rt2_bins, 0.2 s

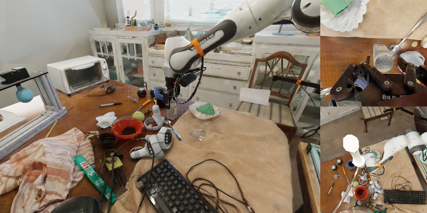R 715 -127 82, -1 3 -100, 3 100 3, 72. Camera 380 537 516, 45 -73 -51, -86 -52 -1

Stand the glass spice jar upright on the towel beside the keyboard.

0 128 128 122 128 128 129 162
